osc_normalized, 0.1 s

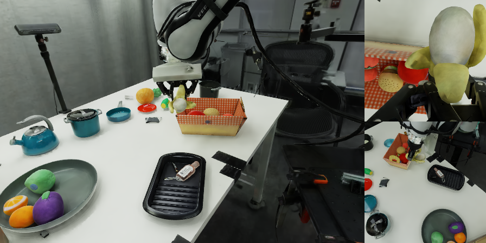R 570 -282 175, -1 -28 -96, 99 11 -4, 41. Camera 461 407 472, 13 -87 -48, -99 -13 -3

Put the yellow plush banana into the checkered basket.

[-0.114, -0.114, -0.015, -0.010, 0.015, -0.087, 0.98]
